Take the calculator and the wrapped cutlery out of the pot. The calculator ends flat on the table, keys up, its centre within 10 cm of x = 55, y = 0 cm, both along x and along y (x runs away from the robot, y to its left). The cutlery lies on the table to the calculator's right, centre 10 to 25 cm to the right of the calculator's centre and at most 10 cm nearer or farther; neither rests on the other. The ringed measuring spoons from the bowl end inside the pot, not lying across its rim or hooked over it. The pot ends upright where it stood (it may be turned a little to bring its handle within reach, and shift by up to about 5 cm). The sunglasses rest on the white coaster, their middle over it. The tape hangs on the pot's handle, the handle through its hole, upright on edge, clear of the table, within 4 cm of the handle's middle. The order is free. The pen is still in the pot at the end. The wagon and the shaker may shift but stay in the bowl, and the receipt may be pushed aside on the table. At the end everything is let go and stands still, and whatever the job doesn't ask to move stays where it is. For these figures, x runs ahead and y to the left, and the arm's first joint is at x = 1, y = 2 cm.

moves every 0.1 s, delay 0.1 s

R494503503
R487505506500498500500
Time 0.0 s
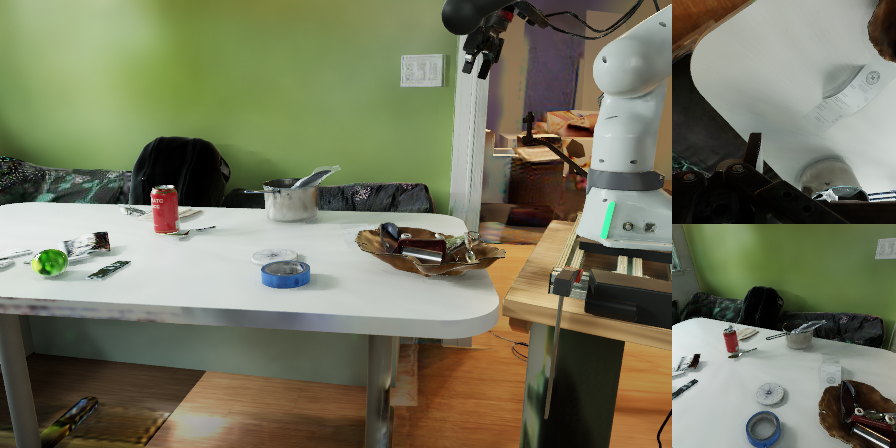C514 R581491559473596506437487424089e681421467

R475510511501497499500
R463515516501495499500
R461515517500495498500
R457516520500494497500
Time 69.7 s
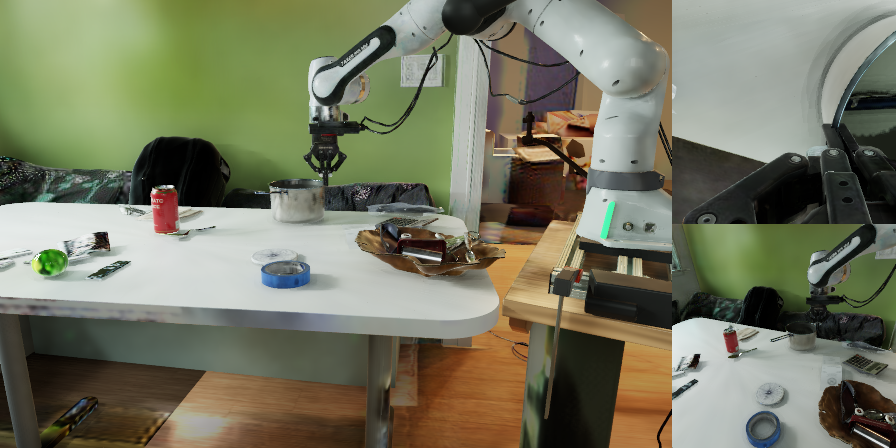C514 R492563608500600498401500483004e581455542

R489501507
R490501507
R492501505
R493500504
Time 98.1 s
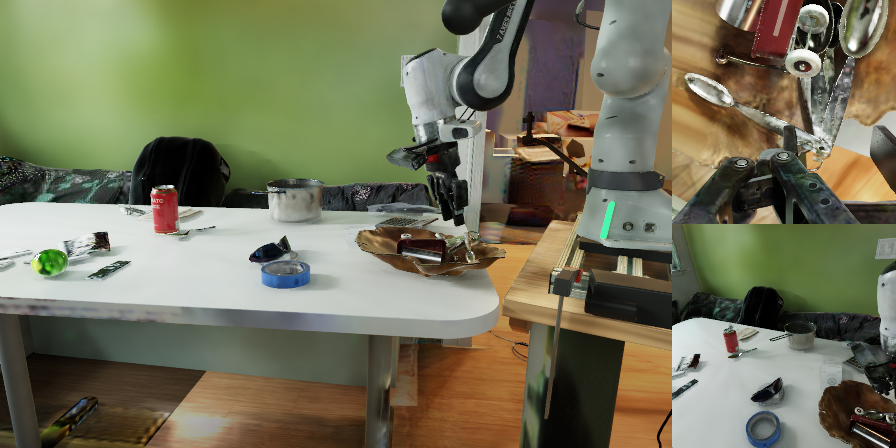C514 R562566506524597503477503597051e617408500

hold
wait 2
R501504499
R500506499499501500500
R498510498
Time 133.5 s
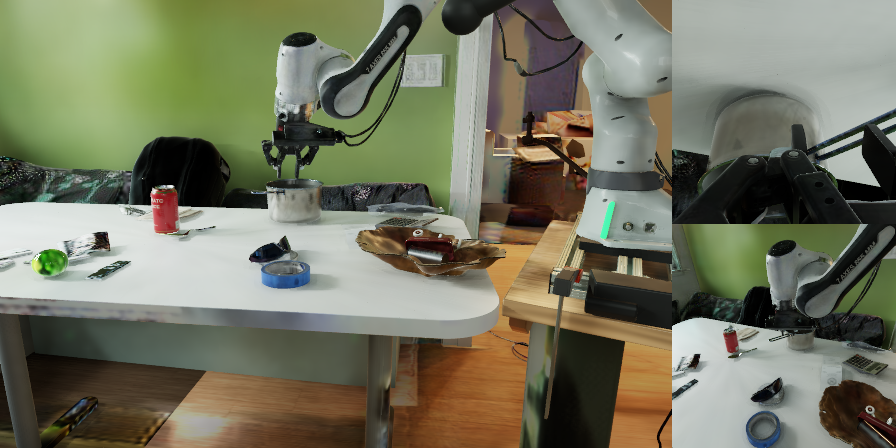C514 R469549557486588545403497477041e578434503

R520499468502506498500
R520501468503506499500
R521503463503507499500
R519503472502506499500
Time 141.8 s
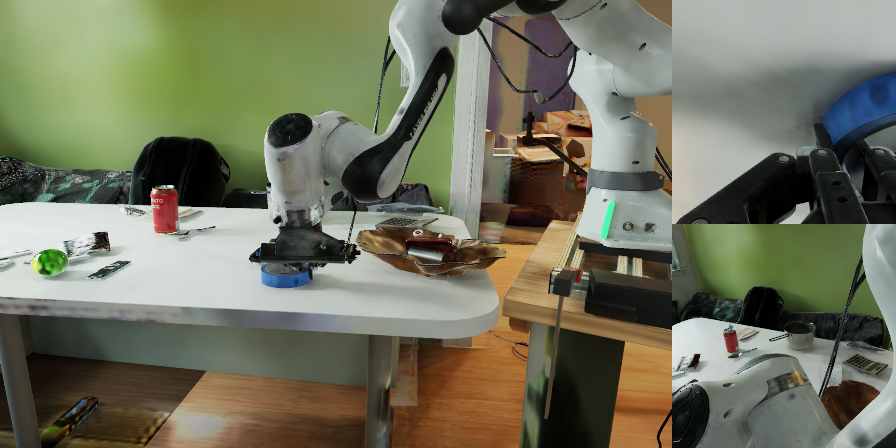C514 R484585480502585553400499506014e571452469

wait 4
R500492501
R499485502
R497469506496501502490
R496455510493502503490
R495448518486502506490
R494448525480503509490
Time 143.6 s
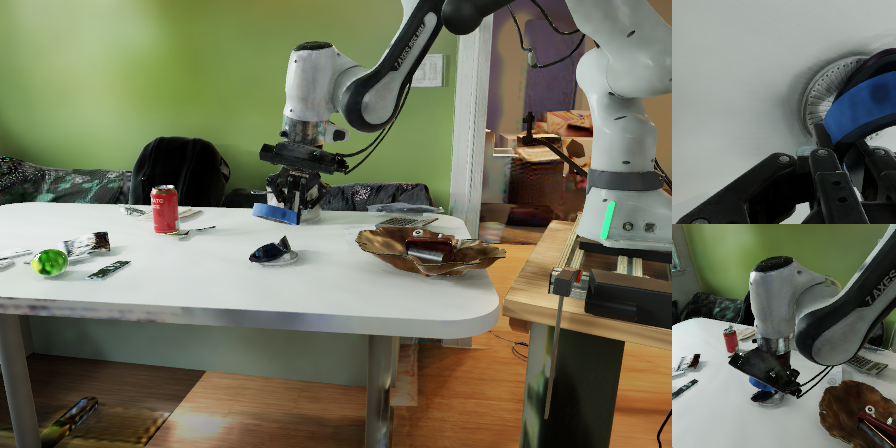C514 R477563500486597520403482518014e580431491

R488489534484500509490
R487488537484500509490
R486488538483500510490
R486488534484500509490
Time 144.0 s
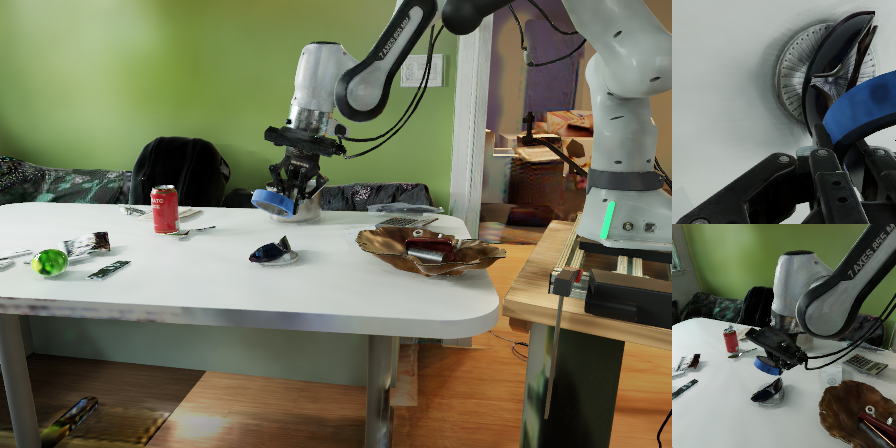C514 R474560513477597502406477524014e582429504

R482490537483500510490
R477492538482501511490
R476495532485500511490
R465503532485501511490
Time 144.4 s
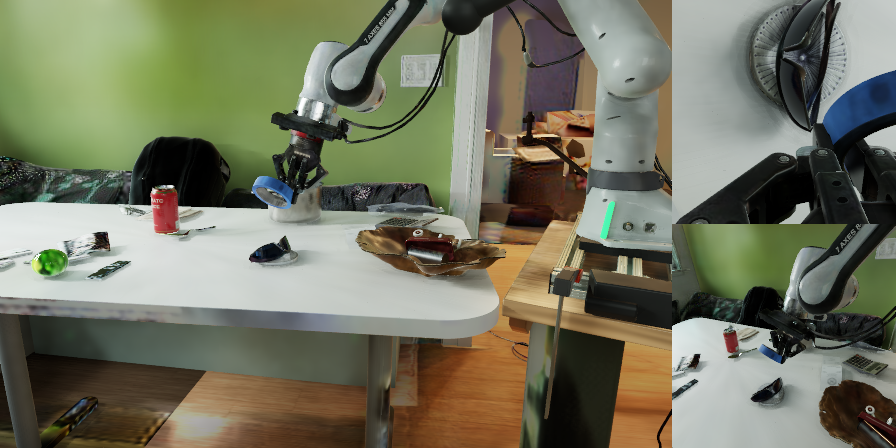C514 R472557522470595489408475530014e585429515

R456509531485501511490
R454511526486501510490
R454513526489501508490
R457513524491500506490
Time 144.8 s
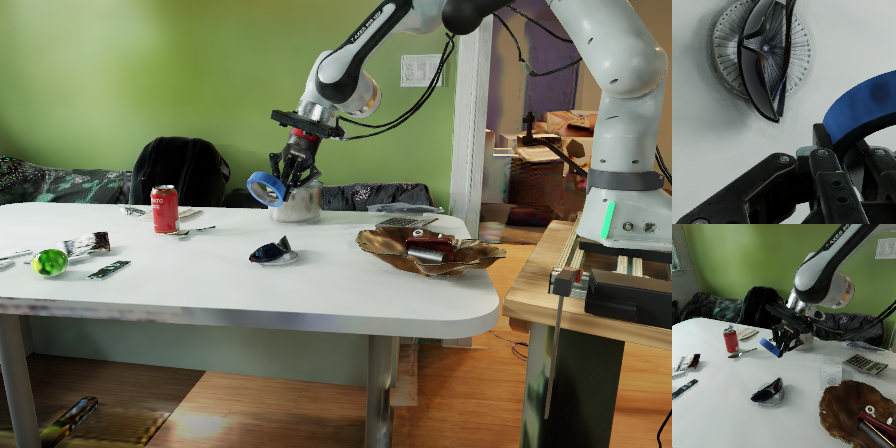C514 R467558530463590478411471535014e585434526

R460511521493500505490
R464508518493499505490
R472505514495499504490
R476503515495499503490e490523510
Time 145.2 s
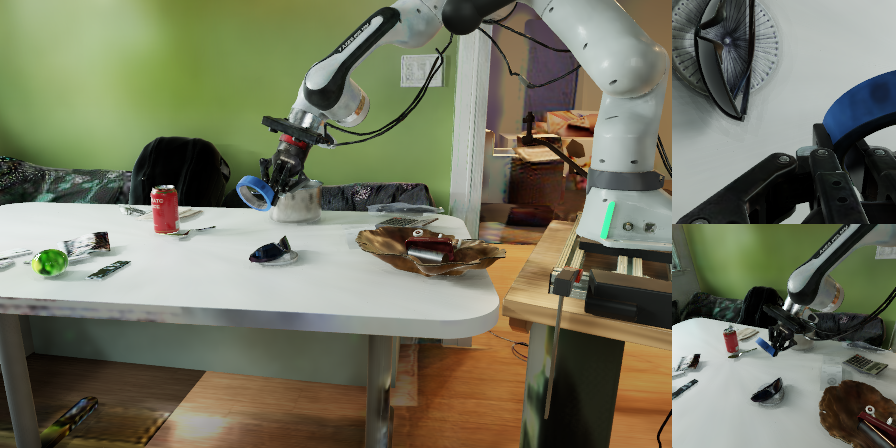C514 R459561535459588475412470537014e581442531

R480502516496499503490
R481501517497499502490
R483502518498499502490
R484503517
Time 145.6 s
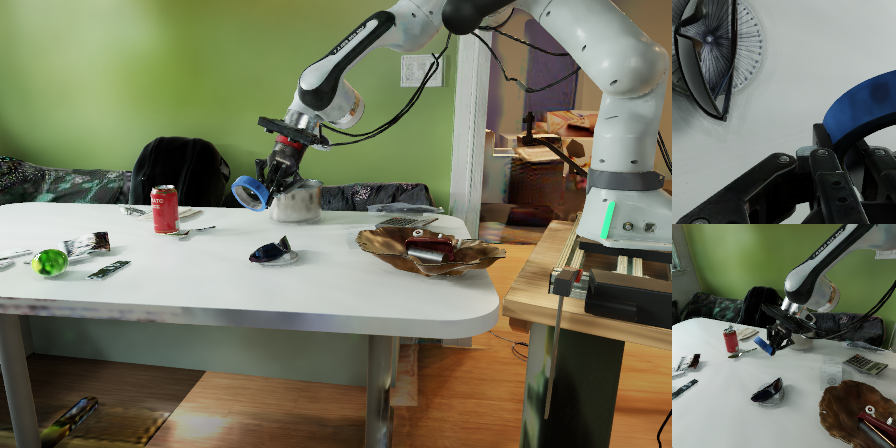C514 R456562538458587473413470538014e579446532

R485504517
R486505517
R487504515
R489504513
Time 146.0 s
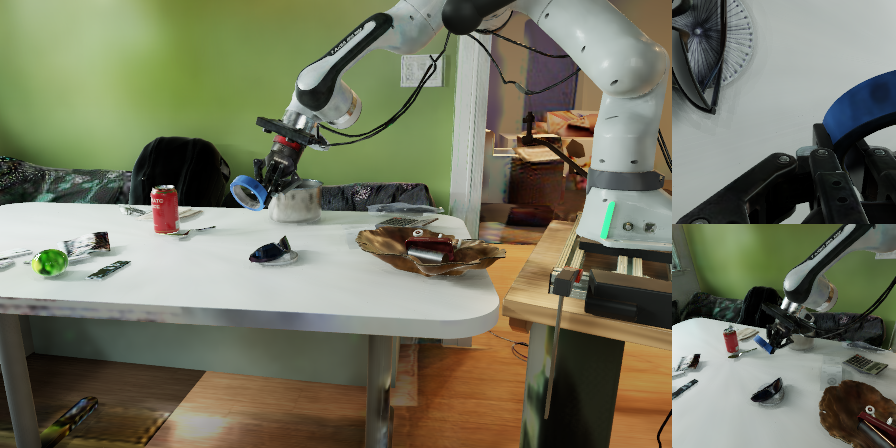C514 R454562540458586472413469538014e579447533

R490503511
R490502510
R491502510
R491502510
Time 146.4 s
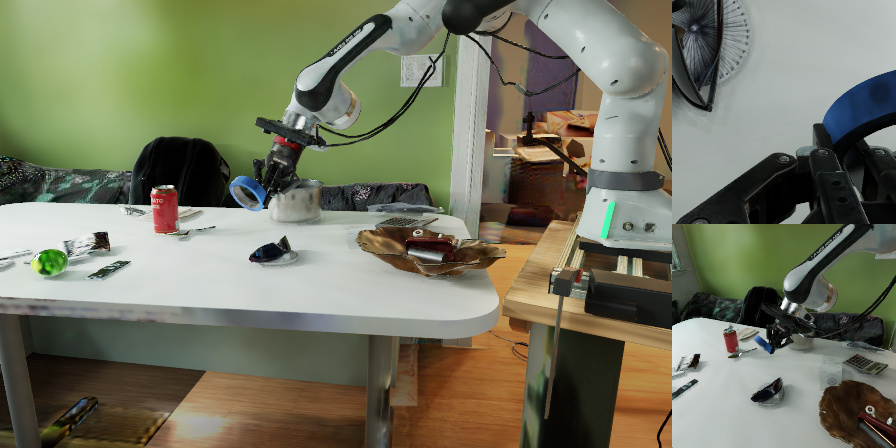C514 R454562540458586472413470538014e579448533

R491501509
R491500508
R493498505
R496497502
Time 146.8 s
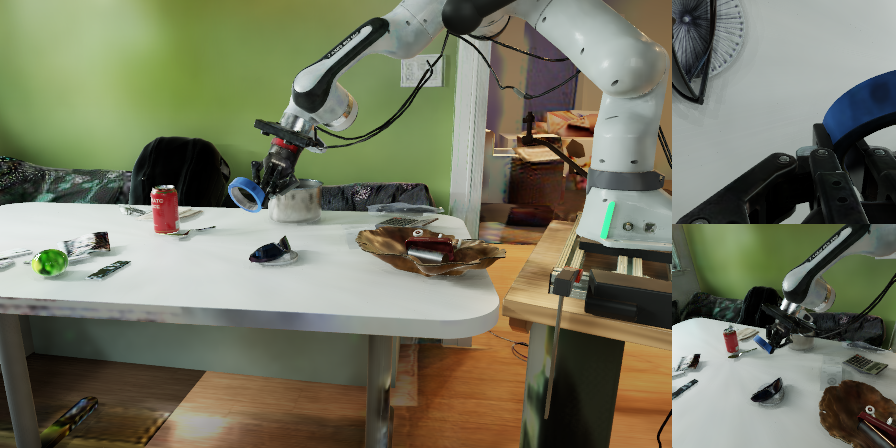C514 R452564543458586471412469537014e578450534

R499497500
R500498499
R501499498
R502499498
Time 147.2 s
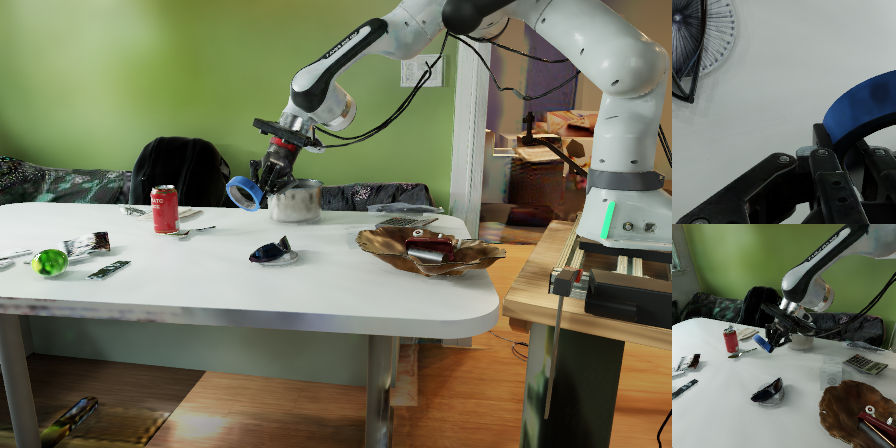C514 R451563543457585471413469537014e577451535

R502499498
R502499498
R502499498
R502499498
R502499499
R502499499
R502499499
R502499499
R502499500
R502499500
R502499500
R503500503
R505500507
R507501514
R510502521
R512503525
R514504527
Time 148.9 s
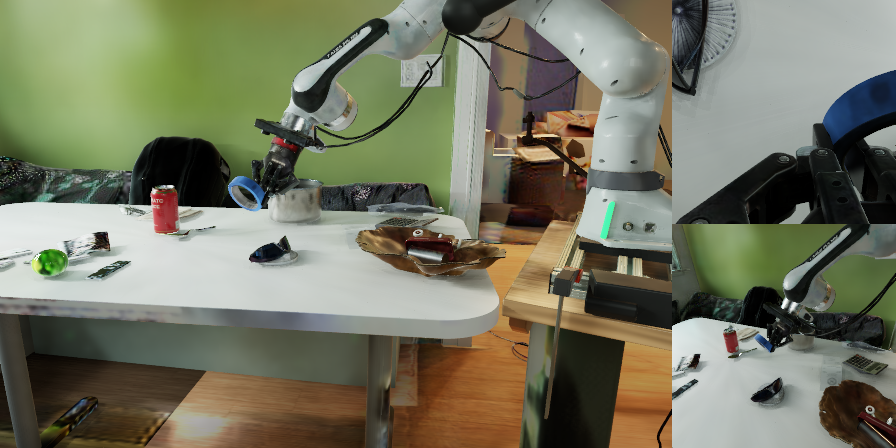C514 R452563546457586471413469538014e578451535

R514504526
R513504524
R512504523
R511504523
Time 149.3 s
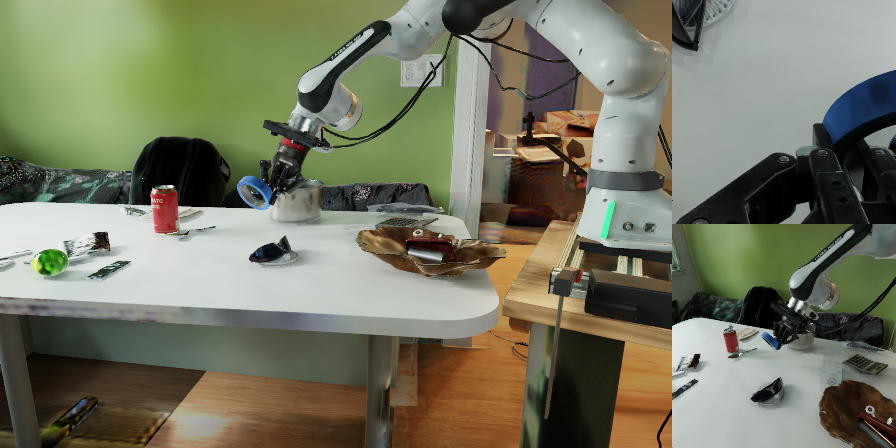C514 R456565554457586472413469538014e580451538

R511505523
R511505523
R507505516
R506505515
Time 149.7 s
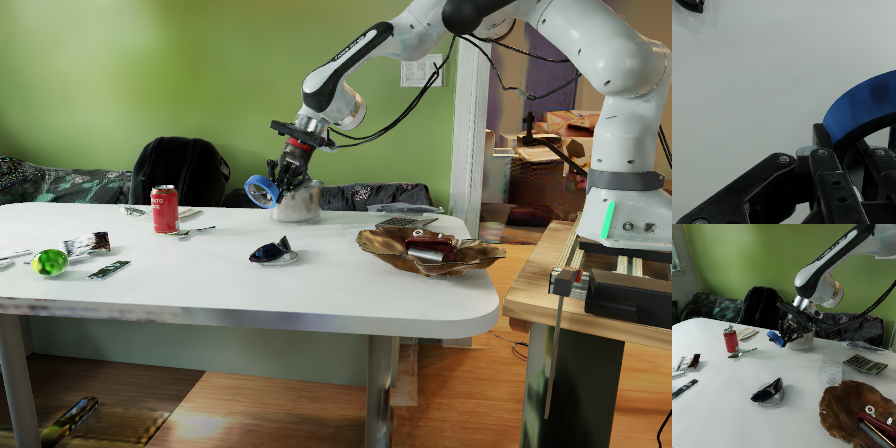C514 R460565561457586472413469538014e582451541

R504505513
R504506513
R502506511
R502507510
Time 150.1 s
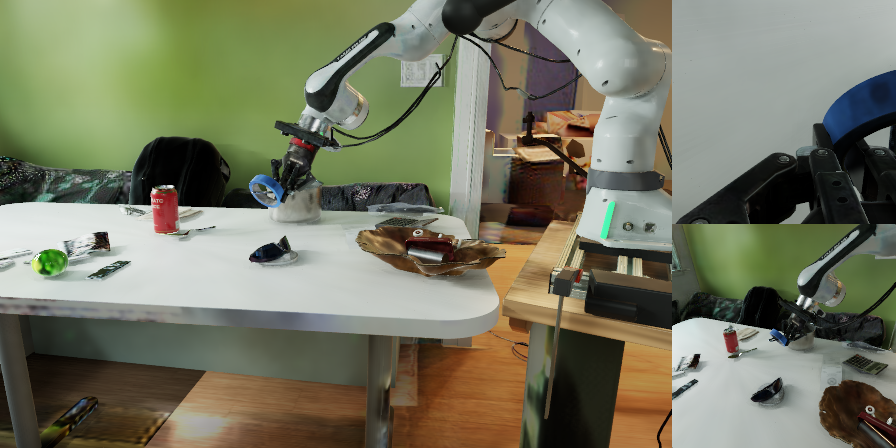C514 R462565564458586472413469538014e583451542

R501509509
R500510509
R500510509
R499511508
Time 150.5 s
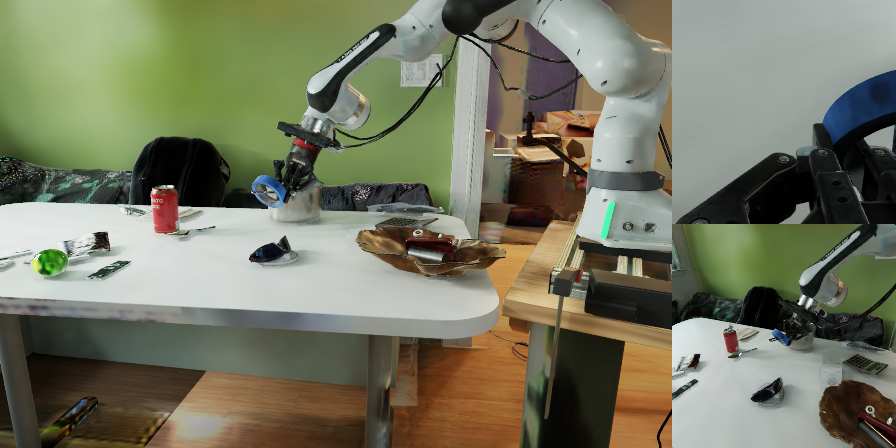C514 R463566566458586472413469538014e584451543

R498511508
R497509507
R496508506
R495506505
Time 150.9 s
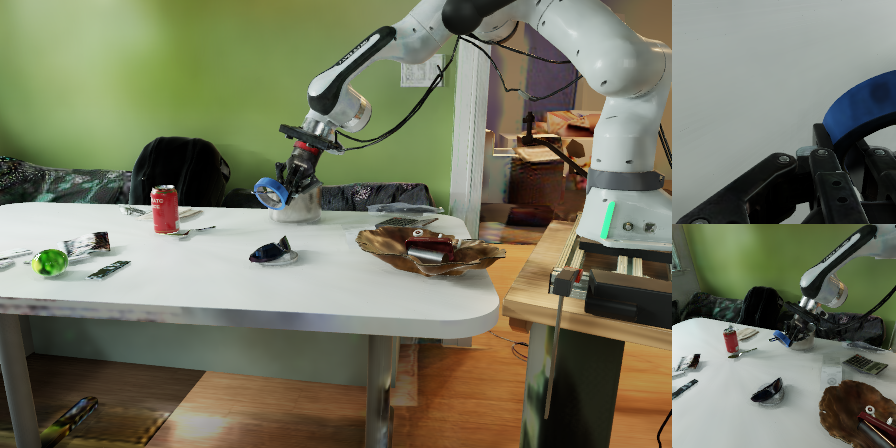C514 R464568567458586472412470538014e584452544

R494505505
R494505505
R494505505
R494504505
R495503504
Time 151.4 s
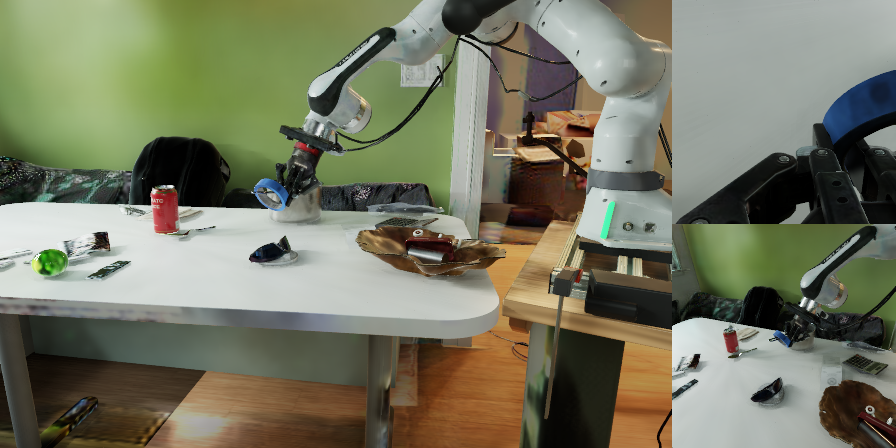C514 R464569568458586472412469537014e584453544

R496502502
R497500501
hold
hold
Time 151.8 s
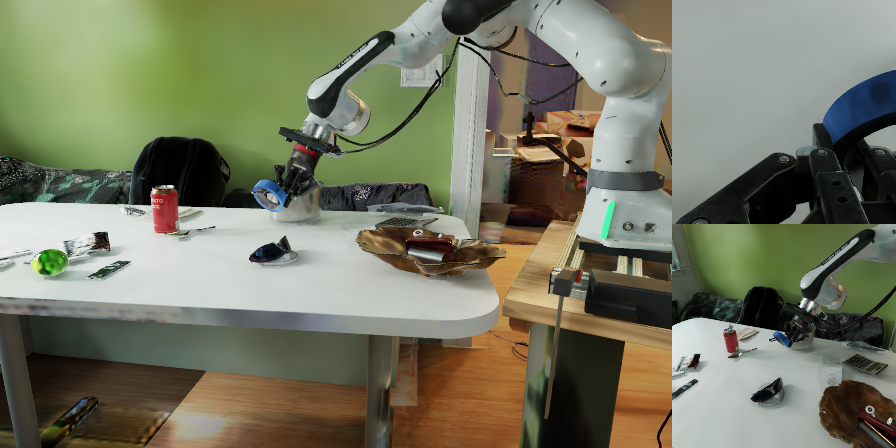C514 R463570569457585471413469538014e583455545

hold
R502500499
R502500499
R502500499
R502500499
R502500499
R502500499
R502500499
R502500499
R502500499
R502500499
R502500499
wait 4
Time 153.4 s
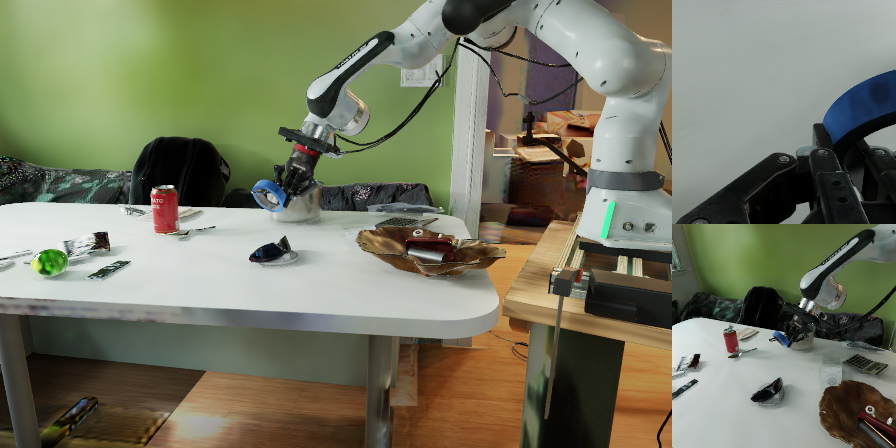C514 R463570568457585471413469537014e583455545

hold
R501499501500501500515
R501499501500501500515
R501499501500501500515
R501500501500501500507
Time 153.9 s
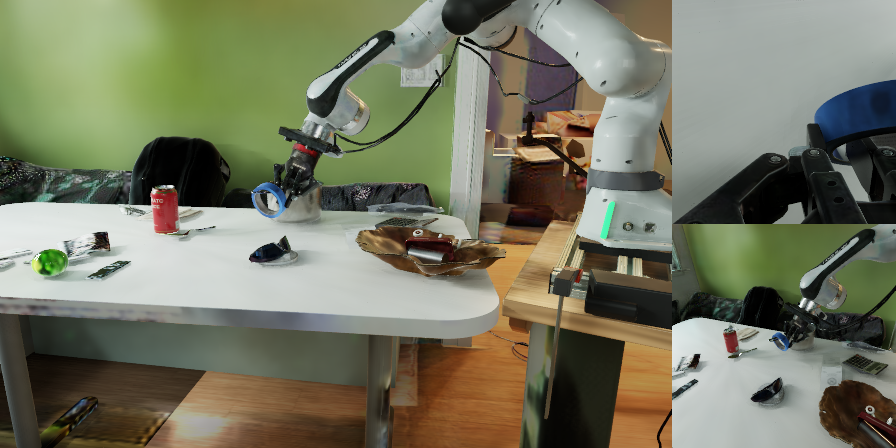C514 R463569568457585471413469537026e583455545

hold
hold
hold
R500501502
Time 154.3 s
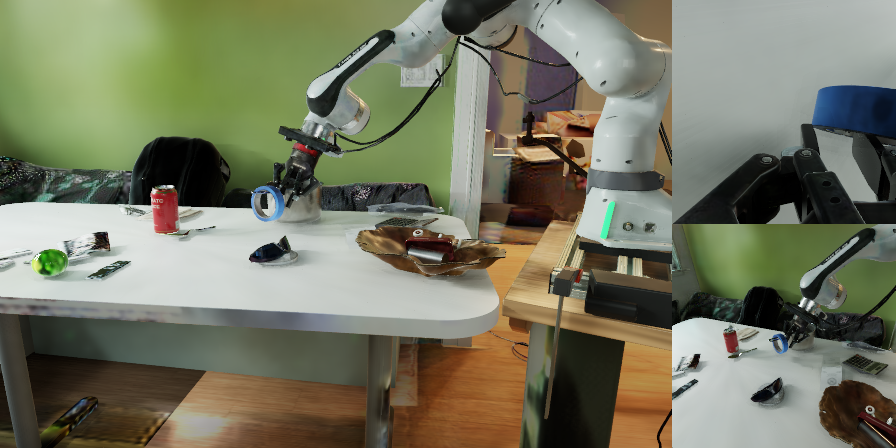C514 R463569568457585471413469537029e583454545

R499501502
hold
hold
R502496501
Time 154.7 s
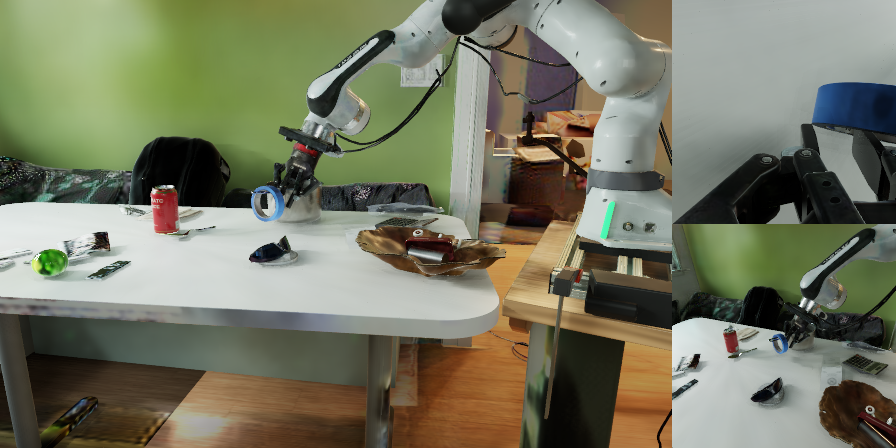C514 R463569568457586471413469538029e584454545

R505492502
R511484504
R515477504
R520468503
R523462500
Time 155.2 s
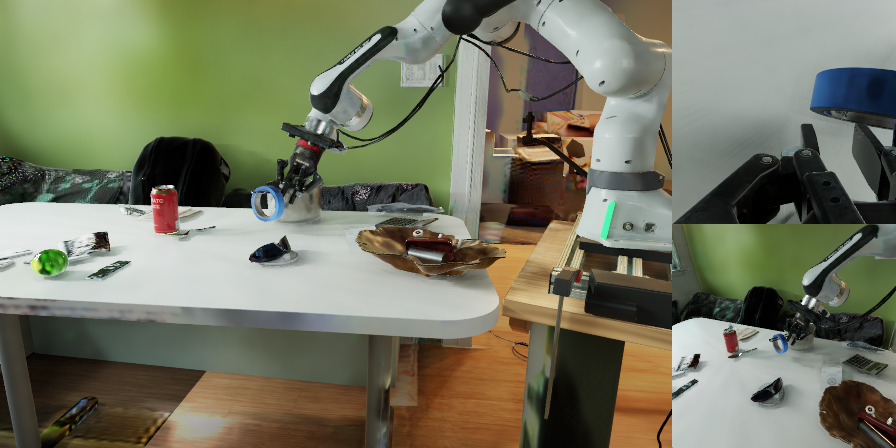C514 R466566571457586472413469538029e586451545

R526454496
R530449493498497500500
R528453491498497499500
R526458490498496499500
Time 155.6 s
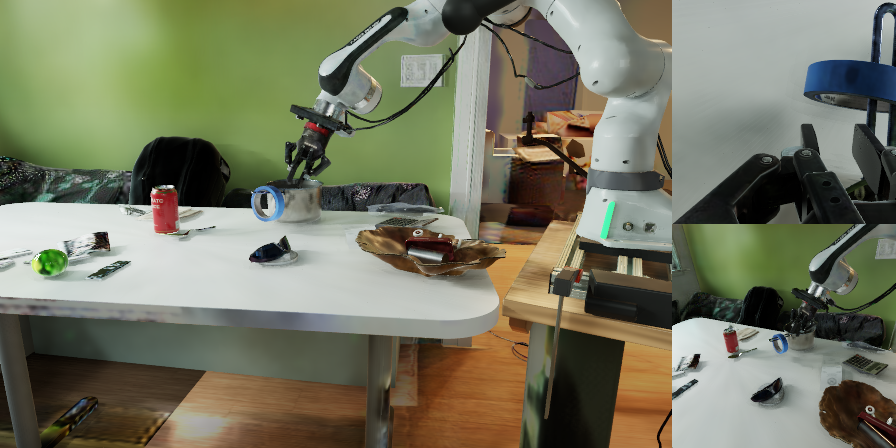C514 R471554573456586474414468540029e591442544

R518473490498496500500
R512485490498496500500
R506495490498497500500
R503498491498496501500
